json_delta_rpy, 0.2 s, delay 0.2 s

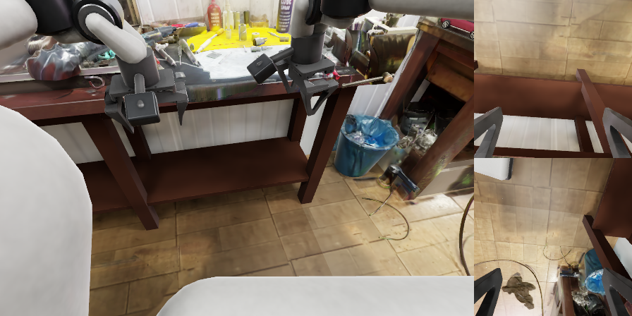R 505 -76 78, 3 -10 -99, 95 31 0, 89. L 434 219 69, 0 1 -100, -27 96 0, 89. Base. Camera 66 59 351, 69 0 -72, 0 -100 -1

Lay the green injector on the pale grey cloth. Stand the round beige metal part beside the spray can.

{"right": {"position": {"x": 0.3, "y": -1.2, "z": 11.5}, "rotation": {"roll": -0.1, "pitch": 0.2, "yaw": 0.0}}, "left": {"position": {"x": 1.1, "y": 0.7, "z": 14.4}, "rotation": {"roll": -0.2, "pitch": -0.1, "yaw": 0.1}}}
